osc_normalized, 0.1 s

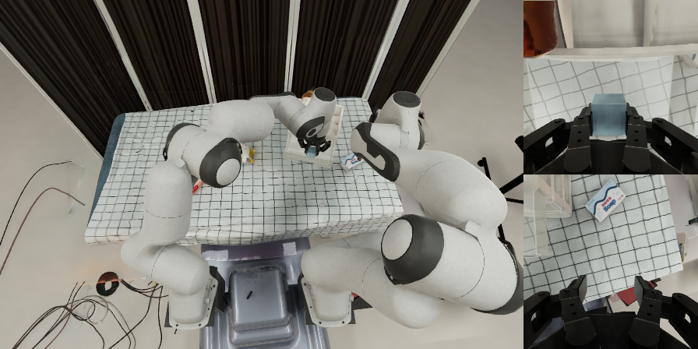R 381 -417 269, 10 -3 -99, -27 -96 0, 53. L 494 -231 170, 4 -1 -100, -27 -96 0, 30. Camera -192 -31 1112, 52 1 -85, -1 -100 -2

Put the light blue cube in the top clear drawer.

[-0.001, 0.002, -0.001, 0.000, 0.000, 0.000, -0.26, 0.000, 0.001, -0.019, 0.000, 0.000, 0.000, 1.00]
